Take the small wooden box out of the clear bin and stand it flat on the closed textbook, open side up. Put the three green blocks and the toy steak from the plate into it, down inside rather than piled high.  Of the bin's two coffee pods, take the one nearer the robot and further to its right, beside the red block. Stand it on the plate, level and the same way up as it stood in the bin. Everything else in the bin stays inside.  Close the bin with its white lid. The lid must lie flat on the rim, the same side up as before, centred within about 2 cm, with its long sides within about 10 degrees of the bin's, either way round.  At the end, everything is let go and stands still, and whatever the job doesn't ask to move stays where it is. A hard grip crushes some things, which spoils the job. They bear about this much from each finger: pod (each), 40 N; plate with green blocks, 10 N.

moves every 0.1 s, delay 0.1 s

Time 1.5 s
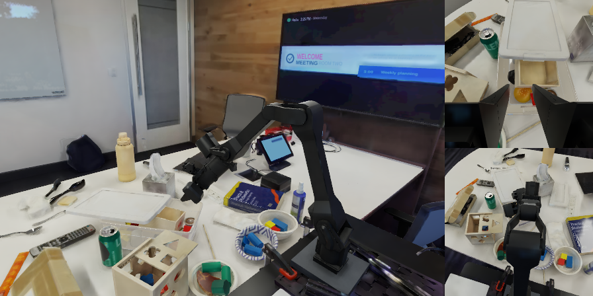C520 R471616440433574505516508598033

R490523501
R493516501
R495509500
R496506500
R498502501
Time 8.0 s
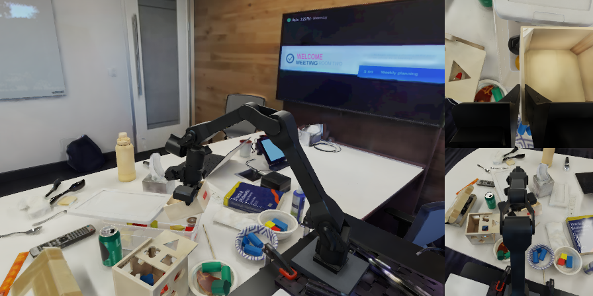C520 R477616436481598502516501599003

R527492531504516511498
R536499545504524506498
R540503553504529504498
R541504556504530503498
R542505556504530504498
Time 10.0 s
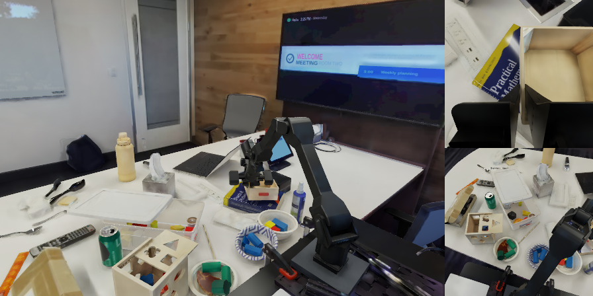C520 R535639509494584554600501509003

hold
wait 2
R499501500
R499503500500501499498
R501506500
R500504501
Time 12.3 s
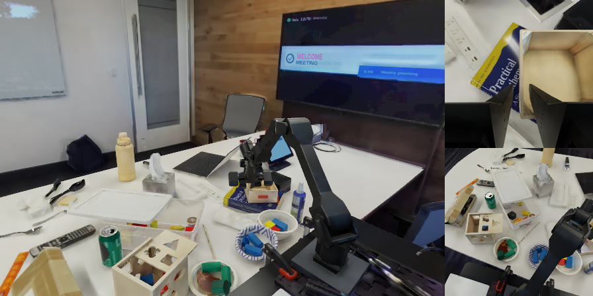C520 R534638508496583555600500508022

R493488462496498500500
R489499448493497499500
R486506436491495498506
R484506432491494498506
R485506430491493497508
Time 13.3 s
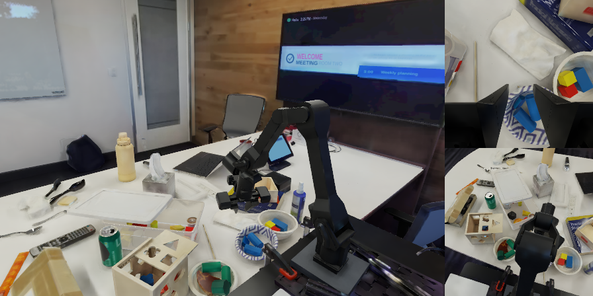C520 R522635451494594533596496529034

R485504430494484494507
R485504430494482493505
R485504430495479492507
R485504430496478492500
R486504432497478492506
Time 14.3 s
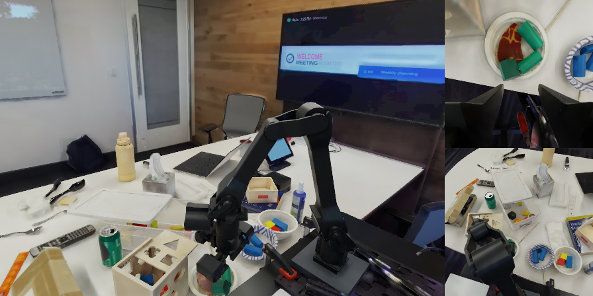C520 R509638390502598520556483581049

R498501489500496498500
R498500493
R500500497
hold
hold
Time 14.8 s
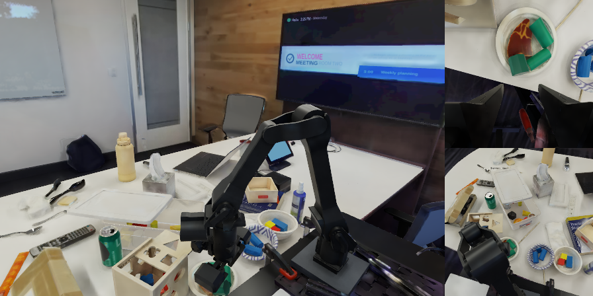C520 R508638385503598520552481583049

hold
R500506501500499500500
R501513503501498499500
R502523506501498498500
R502530507501498498500
R501527507
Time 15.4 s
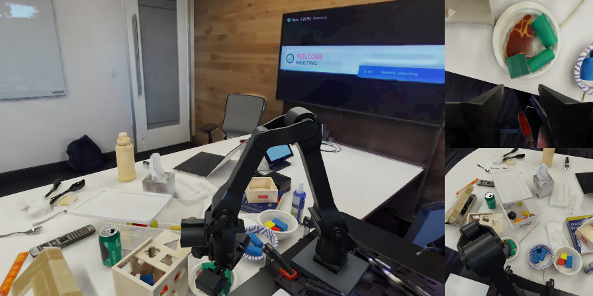C520 R509645387504598521550480584049

R501522506501499499500
R501512503
R500504501
hold
hold
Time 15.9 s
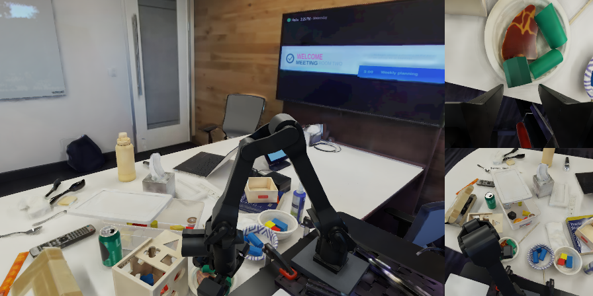C520 R509652388505597522549479585049

R500502501
R500503501
R500505501
R500505501
R501503501
R500503501
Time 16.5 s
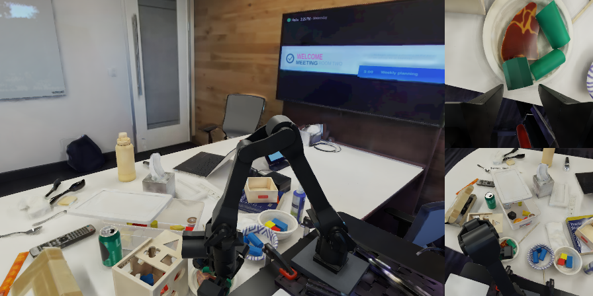C520 R509654389505597522549479585049

R500504501
R500504501
R500504501
R500503501
R500504502
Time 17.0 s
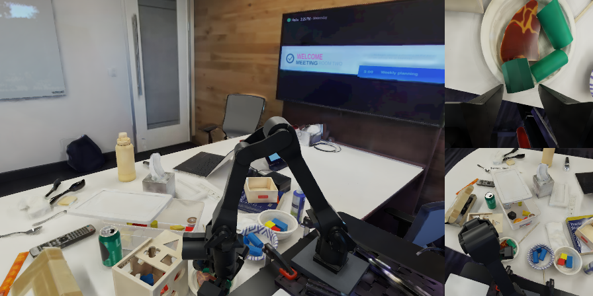C520 R509655389505597522549479585049

R500504501
R500503501
R499501501500500500482
R500500500500500499482
R499500500500500500491
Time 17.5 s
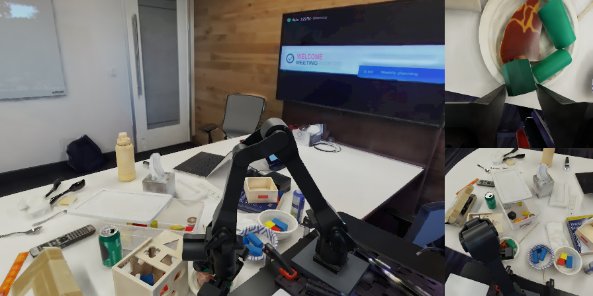C520 R509657390505597522549479585040

R500500500500500500493
R501500500500500500493
R500500500500500500493
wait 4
R500490498
R500480496
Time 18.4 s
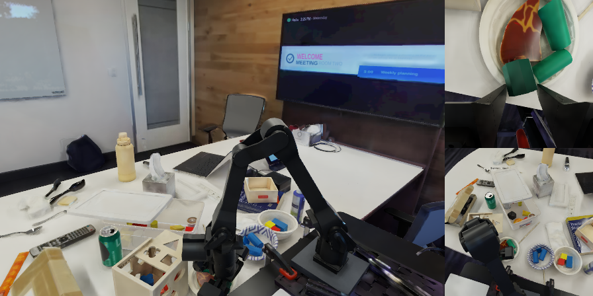C520 R509656390505597522549479585039

R498469493
R496463492
R499459508497502500490
R505457524495503500490
R513472549494506500504
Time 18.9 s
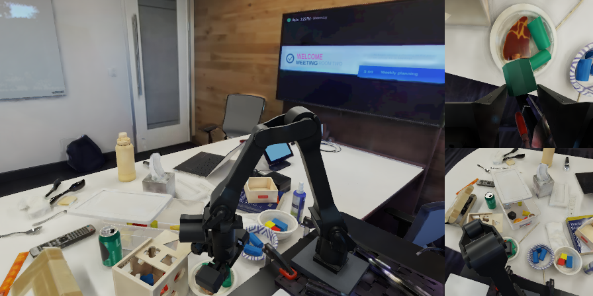C520 R509640390506598519550480584038

R519486565493507501500
R522493574493507503500
R522493573494506505500
R521493572496503507500
R521492573497502507500
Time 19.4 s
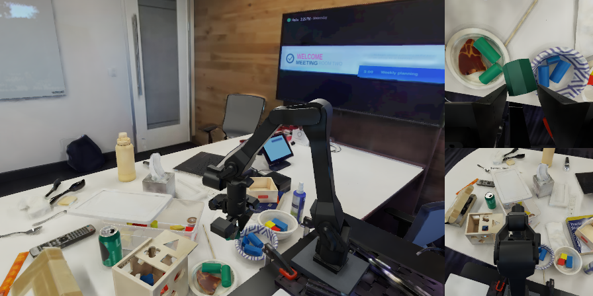C520 R518633422503600507560493580038

R522492573499498507500
R521492573501495507500
R521492572503493507500
R521491572504491507500
R521491572505488507500
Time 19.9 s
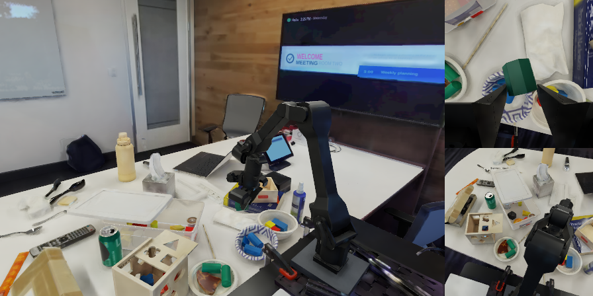C520 R528630458489599506556501583038

R521491572507485506500
R521491572509484505500
R521491572510483505500
R521490571510482504500
R521491570511481503500
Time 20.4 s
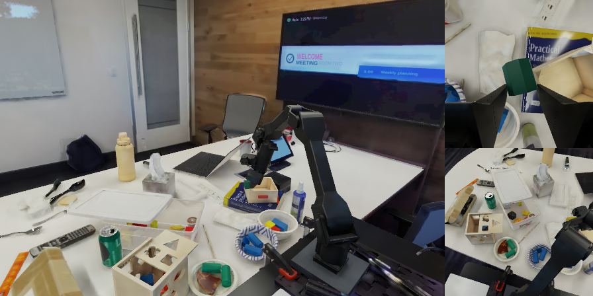C520 R538627495475596514532495594038

R518498558510483502500
R513507545508486501500
R506523524503493500500
R502533511500497500500
R499536503498499500500
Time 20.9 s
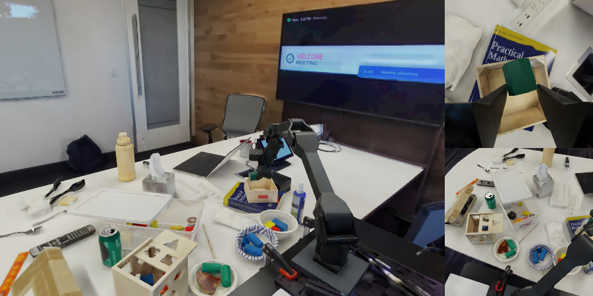C520 R545632517468593518511485598038

R500535502498500500500
R499525501
R499518501499500500500
R499510501
R500508501
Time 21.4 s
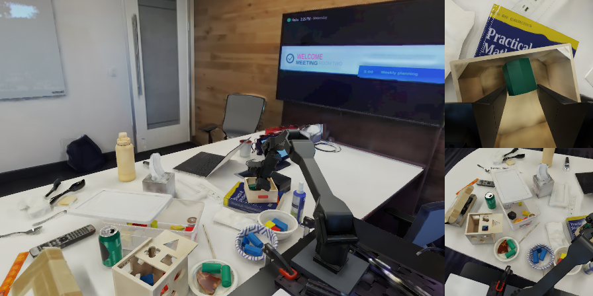C520 R545645517468594515511488599038

R500503501500500500514
R500501501500500500514
R500500500500500500509
hold
hold
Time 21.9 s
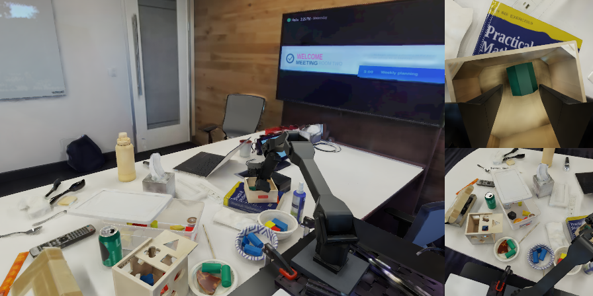C520 R545647517468594515511488599051

hold
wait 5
R500489500
R500479500501500500500
R499464493
R497456486502501500500
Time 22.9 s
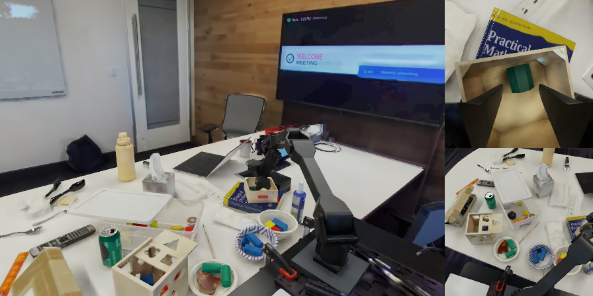C520 R545641517468594516511487599051

R489475461499504500500
R482496440496507499500
R479510428494507499506
R479509430495507499506
R480507432496506499506
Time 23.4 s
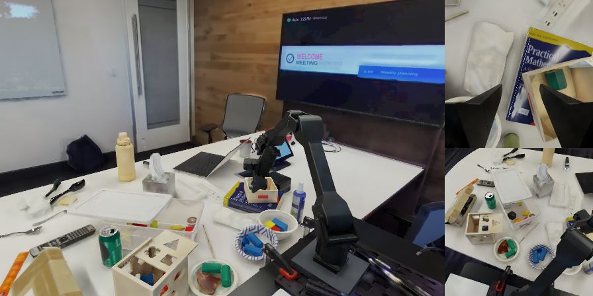C520 R538633492471595514519491598055

R480508431496504498500
R479508430496502499505
R479508430496501499500
R479507430496500498505
R479507429497498498500
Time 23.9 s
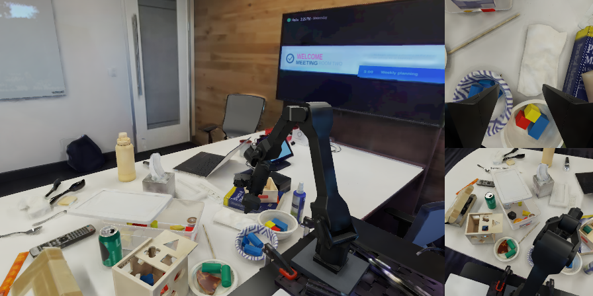C520 R528635457475596509523497597062

R480507429497495498505
R480507430498493498500
R479506431498491497505
R480507431498489497500
R484505443499489498500
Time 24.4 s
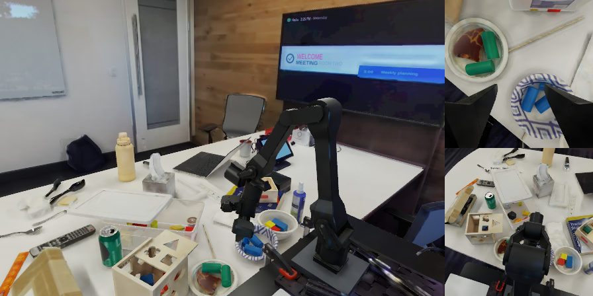C520 R518638423479598503512499599067

R488504455500490499500
R492503471500493499500
R495502480500496499500
R497501489500498500500
R498501492
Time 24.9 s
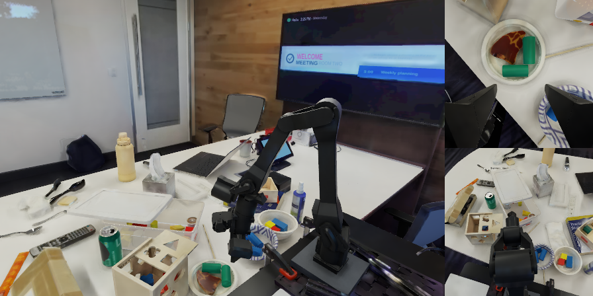C520 R513639405481598500499499600068

R499501496
hold
hold
hold
R500509500500499499500
R498518500500499498500
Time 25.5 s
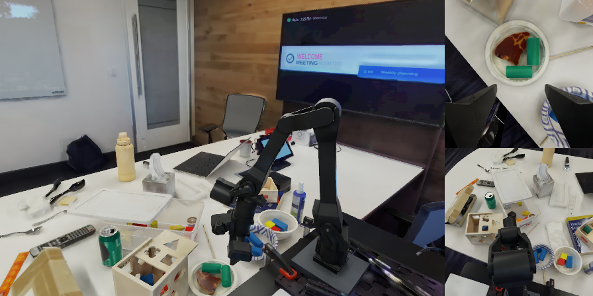C520 R513640404481598500498499600068

R495528500501499498500
R493534500502500497500
R494530501501500498505
R495524501501500499505
R496518501
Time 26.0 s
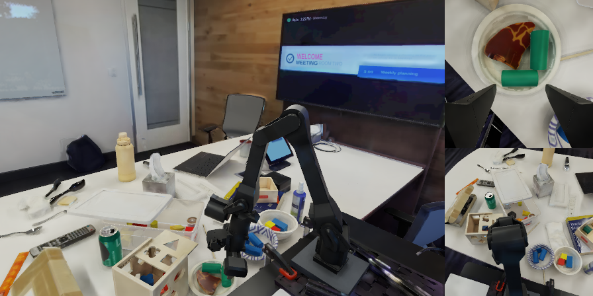C520 R511653404485599502497498600071

R497515500
R497510501
R498507501
R499503500
hold
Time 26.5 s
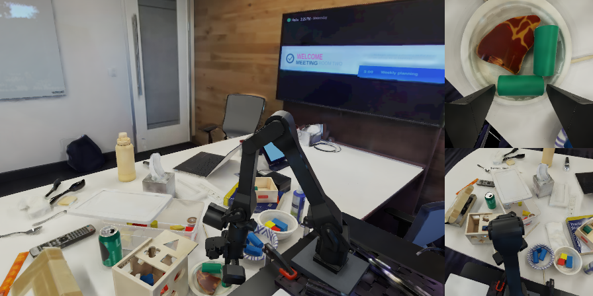C520 R510659404485599502497498600073

R499500500500500500478
R499500500500500500478
R500500500500500500491
R500500501500500501495
R500500500500500500495
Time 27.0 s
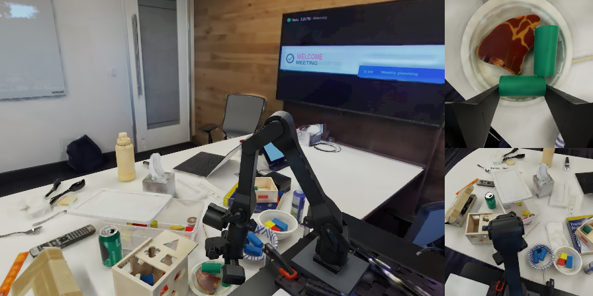C520 R510659404485599502497497600057

R500500500500500500495
R500500500500500500505
hold
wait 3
R501490500
R503479499
